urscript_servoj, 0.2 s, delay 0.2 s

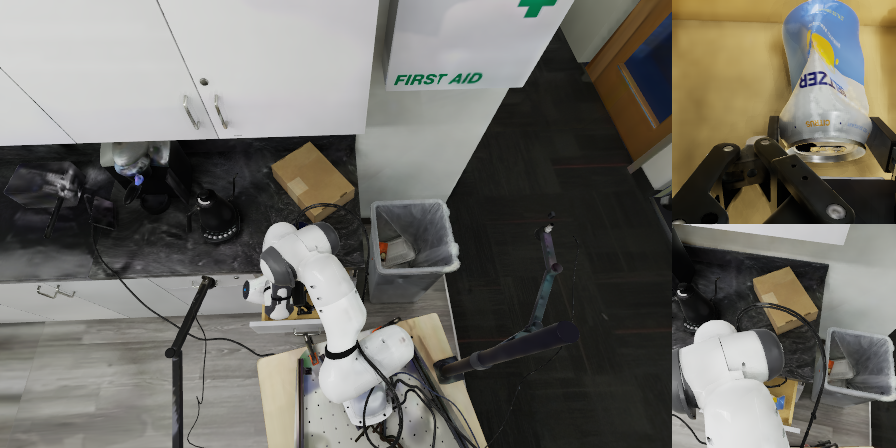R joints 15 59 14 -119 -63 123 7, 327 83 -136, -10 -70 -70, -99 17 -2, 65. Camera -60 96 1356, 43 -11 -90, -25 -97 0
servoj([0.2553, 1.0347, 0.2485, -2.0786, -1.1069, 2.1547, 0.1236])
rq_move(65)

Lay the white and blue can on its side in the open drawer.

servoj([0.2512, 1.0288, 0.2520, -2.0841, -1.0961, 2.1550, 0.1198])
rq_move(68)
